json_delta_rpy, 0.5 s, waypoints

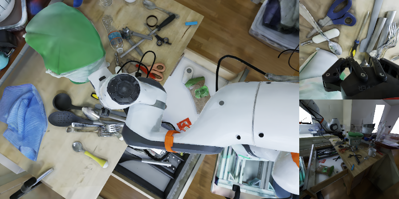R 695 -12 91, 37 4 -93, -9 100 0, 41. Camera 497 25 754, 3 -12 -99, -97 -26 0

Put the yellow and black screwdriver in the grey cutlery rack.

{"arm": {"position": {"x": 48.7, "y": -5.1, "z": -48.9}, "rotation": {"roll": -0.2, "pitch": 0.1, "yaw": -12.1}}}
